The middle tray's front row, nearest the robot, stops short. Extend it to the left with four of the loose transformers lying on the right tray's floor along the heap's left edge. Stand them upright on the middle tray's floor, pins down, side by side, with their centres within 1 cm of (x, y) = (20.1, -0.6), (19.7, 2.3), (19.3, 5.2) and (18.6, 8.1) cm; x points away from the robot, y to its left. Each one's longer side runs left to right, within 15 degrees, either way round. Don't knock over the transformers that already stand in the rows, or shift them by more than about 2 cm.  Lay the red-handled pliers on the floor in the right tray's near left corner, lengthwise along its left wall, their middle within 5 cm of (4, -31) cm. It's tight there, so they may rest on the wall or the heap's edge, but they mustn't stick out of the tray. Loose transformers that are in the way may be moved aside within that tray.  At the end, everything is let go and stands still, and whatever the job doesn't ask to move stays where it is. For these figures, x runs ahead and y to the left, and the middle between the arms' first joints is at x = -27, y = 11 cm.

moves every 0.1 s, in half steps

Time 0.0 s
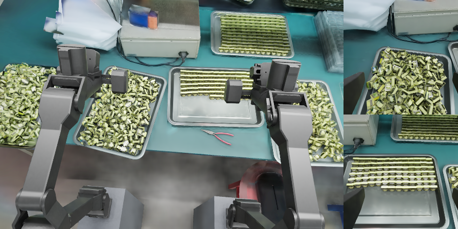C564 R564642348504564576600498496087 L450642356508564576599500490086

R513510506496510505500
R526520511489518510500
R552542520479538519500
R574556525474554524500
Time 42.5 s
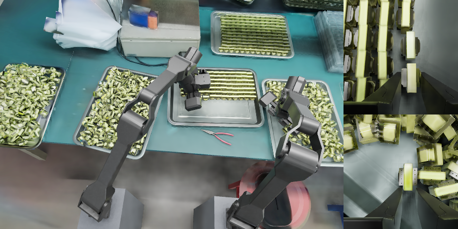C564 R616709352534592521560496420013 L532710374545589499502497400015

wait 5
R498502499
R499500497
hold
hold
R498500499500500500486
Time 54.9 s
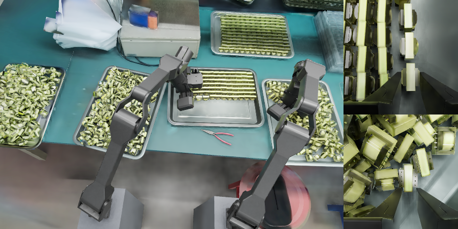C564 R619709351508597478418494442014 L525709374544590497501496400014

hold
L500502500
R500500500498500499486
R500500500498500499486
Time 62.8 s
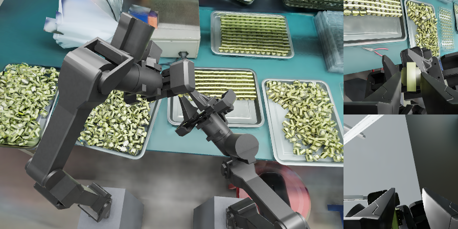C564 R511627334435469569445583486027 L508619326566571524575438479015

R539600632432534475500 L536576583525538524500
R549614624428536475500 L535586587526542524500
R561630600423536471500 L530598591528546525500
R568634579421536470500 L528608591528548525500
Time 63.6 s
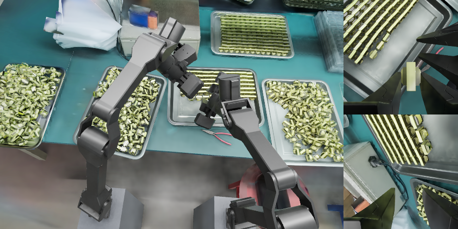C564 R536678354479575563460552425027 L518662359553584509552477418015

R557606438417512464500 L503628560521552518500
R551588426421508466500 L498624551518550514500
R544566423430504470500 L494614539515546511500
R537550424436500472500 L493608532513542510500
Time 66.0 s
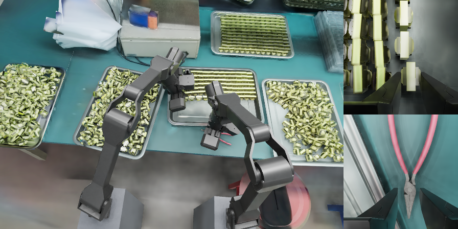C564 R545710334503600502466503406021 L517709372544590497502496400015

R498522499 L501506503
R499518497 L499502502
R499510497
R499504497
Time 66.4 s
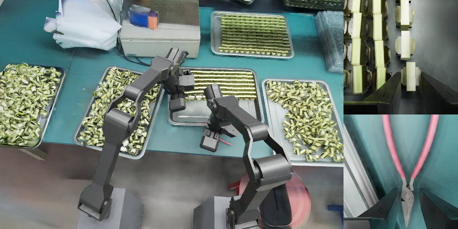C564 R545712333503600502466502406021 L517710373544590497502496400015

R500502500500498500479
R503504499500500500479
R501502498500500500489
R502502496500500500490
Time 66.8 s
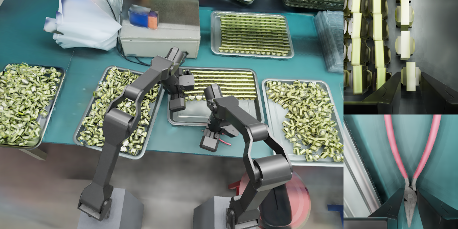C564 R545713333503600502466503406010 L517710373544590497502496400015

R501502498500500500490
hold
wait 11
R500486500
R499472502 L500502500
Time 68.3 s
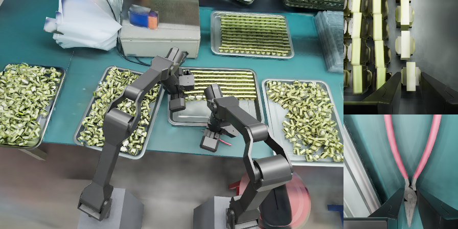C564 R545712333503600502466503406010 L517710373544590497502496400015

R515450511502508501490 L500504500500502500514
R530434517504516500490 L500504500500502500509
R562434529508534501490 L496488500500500500505
R586442533510548502490 L494474498
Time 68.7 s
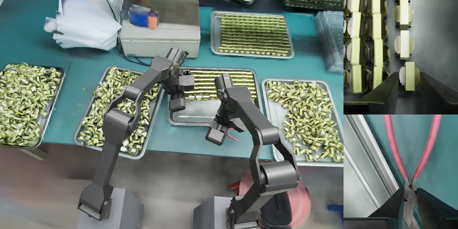C564 R553701337503600504452505413010 L517709372544590497502495400021

R619456532510562502490 L490438498505500498500
R633464529511568500490 L486414498508500497500
R651482513504574500490 L486406496511502494500
R656494502502574501490 L491410496513502495500
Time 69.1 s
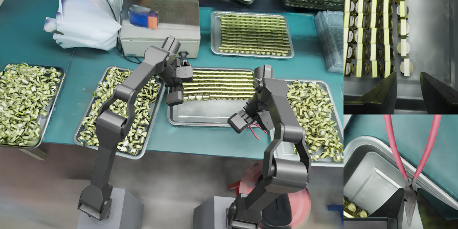C564 R580696341505600506417508445010 L515692372546589502502501400022

R651506484497572501490 L496428494511500494500
R644514475495568502490 L498436495511500494500
R616522469494556504490 L498458495508500497500
R596524469494546504490 L500476496505500498500
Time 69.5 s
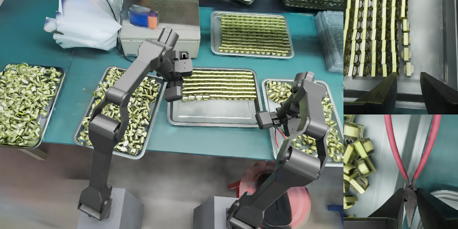C564 R605699335505600499401505486010 L514681372549587508501508400022

R557520479495528502490 L498492499
R529514488497514503490
R510506498
R504502502
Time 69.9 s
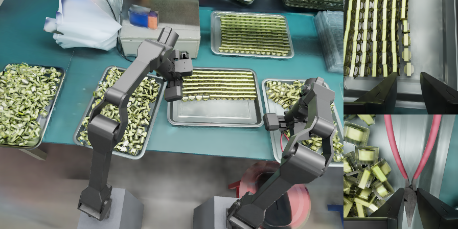C564 R611702333503600496400503496010 L514681372549587508501509400022

R504498502
R503496503
R501496503
R503496503
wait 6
R500510500
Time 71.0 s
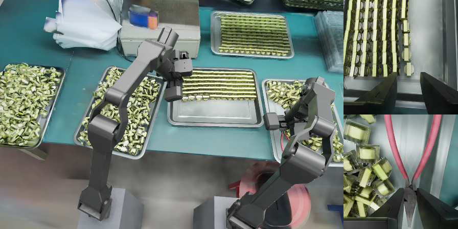C564 R611702333504600496400503496010 L514681372549587508501509400022

R503518499
R503530497
R505538498
R503536499
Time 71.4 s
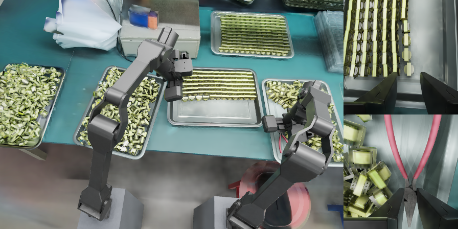C564 R611708333504600496400503496010 L514681372549587508501509400022

R503528499
R502518501
R500514500
R501506498
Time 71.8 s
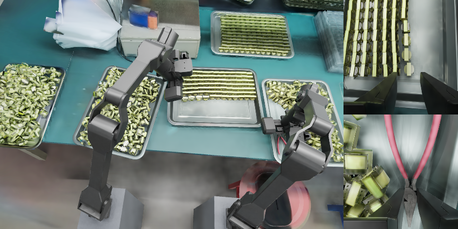C564 R611711333504600496400503496010 L514681372549587508501509400022

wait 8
R499502502
R499504502
R500502500500500500514
R500500500501500498510
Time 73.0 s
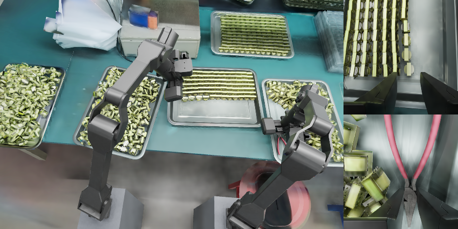C564 R611712333503600496400503496017 L514681372549587508501509400022

R500488500500500500509
R499472502
R498442499
R493422495
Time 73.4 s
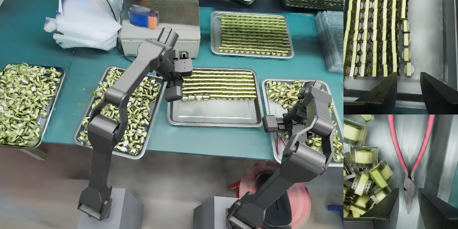C564 R611704333504600497400503496019 L514681372549587508501509400022

R493420491
R494430484
R496448485
R497462488
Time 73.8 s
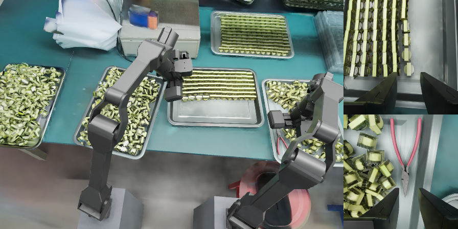C564 R610692330503600496400503496019 L514681372549587508501509400022

R499482493
R501494498
hold
hold
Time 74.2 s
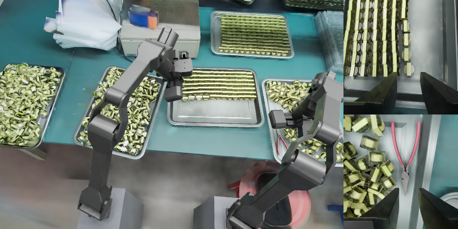C564 R610690330503600496400503496019 L514681372549587508501509400022

hold
hold
hold
hold
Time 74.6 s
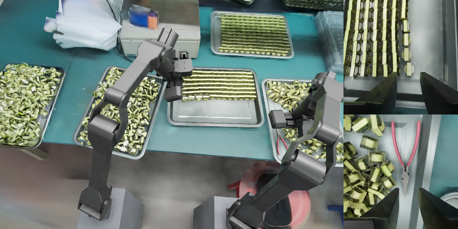C564 R610690330503600496400503496019 L514681372549587508501509400022

hold
hold
hold
hold
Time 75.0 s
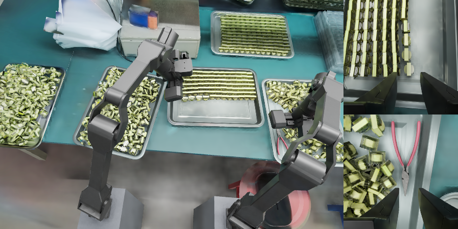C564 R610690330503600496400503496019 L514681372549587508501509400022

hold
hold
hold
hold
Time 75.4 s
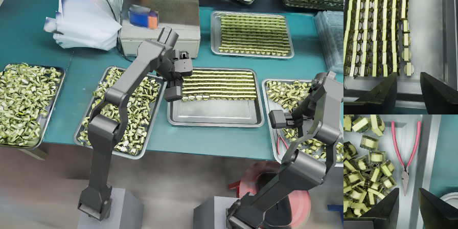C564 R610690330503600496400503496019 L514681372549587508501509400022

done
